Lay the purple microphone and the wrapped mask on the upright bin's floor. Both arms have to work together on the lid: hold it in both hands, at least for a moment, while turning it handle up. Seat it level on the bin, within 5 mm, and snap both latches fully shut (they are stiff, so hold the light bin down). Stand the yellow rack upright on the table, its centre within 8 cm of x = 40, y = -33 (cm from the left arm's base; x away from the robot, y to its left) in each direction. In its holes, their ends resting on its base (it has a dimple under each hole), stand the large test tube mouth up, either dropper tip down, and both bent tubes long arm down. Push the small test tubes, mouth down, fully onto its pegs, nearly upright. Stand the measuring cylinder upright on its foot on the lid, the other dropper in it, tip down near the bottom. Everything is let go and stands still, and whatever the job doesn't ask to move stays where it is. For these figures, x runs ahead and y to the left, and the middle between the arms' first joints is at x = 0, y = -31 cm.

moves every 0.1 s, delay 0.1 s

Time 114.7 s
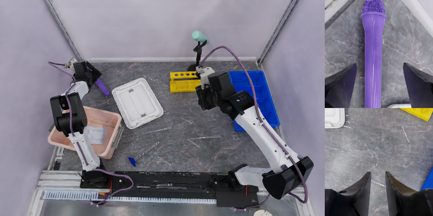C560 R536684364469571564590500543023 L392723432473557577572459556069

R512518500492500496500 L502496506
R508517500493499496500 L502497504
R507517500493500496500 L500498502
R507517500493500497500
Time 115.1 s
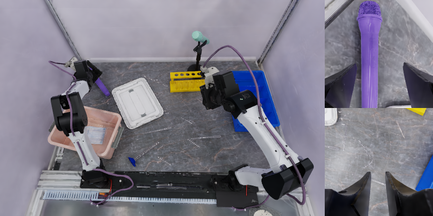C560 R540685364472572563591500541023 L393722434474556578572458555069

R508517500493500497500
R510517500493501497500
R507516500493500497500
R503515499494499497500
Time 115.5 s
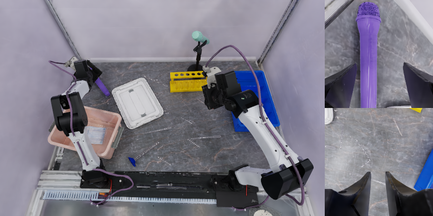C560 R543685365473573563592500539023 L393722434474556579572458554069

R501515499494499497500
R500514499494499497500
R500514499494499497500
R500514499494499497500
R500513500495499498500
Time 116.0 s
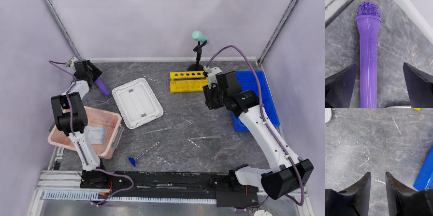C560 R543686364474574562592500539023 L393722434474556579572458554069

R499512501495499498500
R499509501497499499500
R499505501
hold
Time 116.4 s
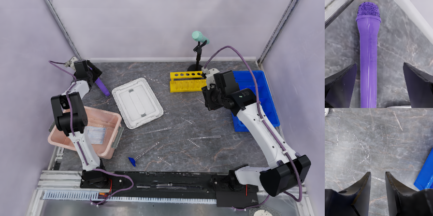C560 R543689364475577558592500540023 L393722434474556579572458554069

hold
hold
L502504498500500500493
L503507497500500500493
L505515494500500500488
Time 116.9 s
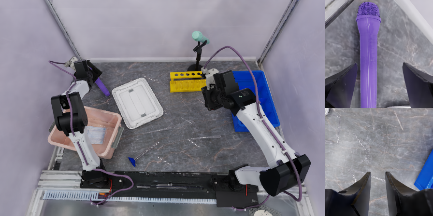C560 R543689364475577558591500540023 L393722434473556579572458554065

L507524490499500500493
L509532487498500499492
L509531488
L508522493
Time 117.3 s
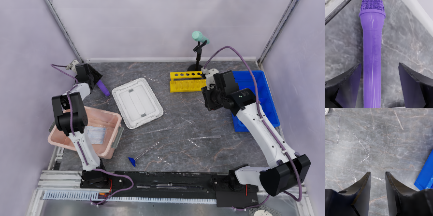C560 R543690364475577558591500540023 L393727433473556579572458555054

L506518496
L505516497
L505517496
L505520494
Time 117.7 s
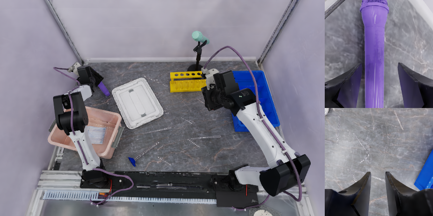C560 R543690364475577558591500540023 L394730433473555579572457554053

L505520494
L505519494
L505516494
L505515493
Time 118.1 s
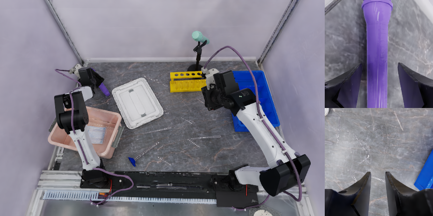C560 R543689365475577558591500540023 L394733433473555579572457554053

L505514494
L505513494
L505512493
L505512493
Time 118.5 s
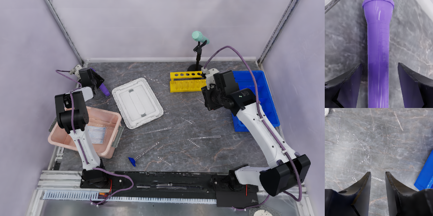C560 R543689365474577558591500540023 L394734433473554579572457554053

L505510493
L505510493
L505509493
L504505496
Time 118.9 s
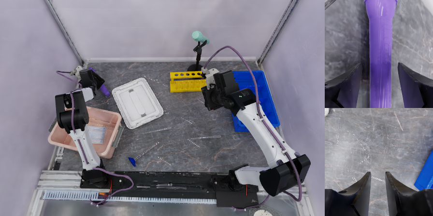C560 R543689365474577558591500540023 L394736432473555579572457555053

L502501499
hold
hold
L499499500501500500460
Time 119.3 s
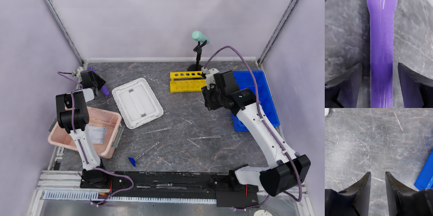C560 R543689365474577559591500540023 L395737431474556578572457555053

L500499500501500500460
L499499500500500500460
L499499500500500500469
L499499500500500500468
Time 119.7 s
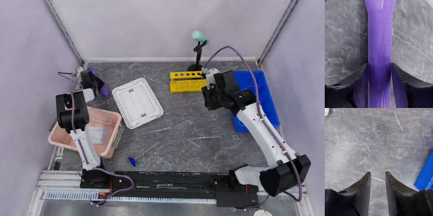C560 R543689365474577559591500540023 L395737431474556579572457554033

L499499500500500500468
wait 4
L500494500
L500489500
L501477499
L500464498
L501455495
L502446493
L504441491504500501490
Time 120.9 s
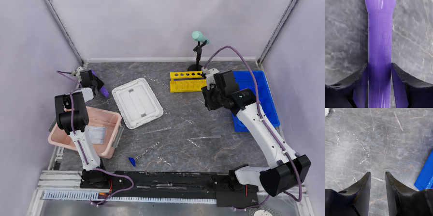C560 R543689365474577559591500540023 L396735429474559576572459556033

L505440488505500502490
L508439479502499502490
L511443469499498501490
L514448456493497501490
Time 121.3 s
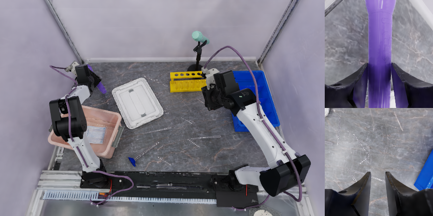C560 R543689365474577559591500540023 L397720425473557577572458556033

L514451449489496501490
L513455442485495502490
L511458439482494503490
L508460443483494504490
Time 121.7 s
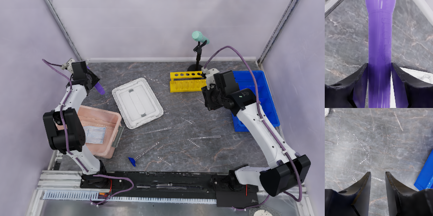C560 R543689365474577559591500540023 L401707411471564571571465561033

L506461446485494505490
L504467449487494505490
L503472449487494505490
L502473449488495506490
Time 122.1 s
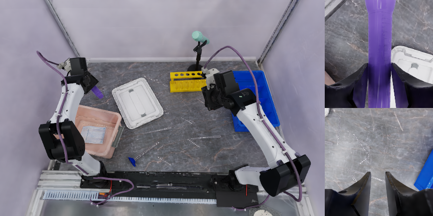C560 R543689365474577559591500540023 L403698397466572560570477568033

L501473450489495506490
L501472448489496507490
L500472447490496508490
L500475450490496508490
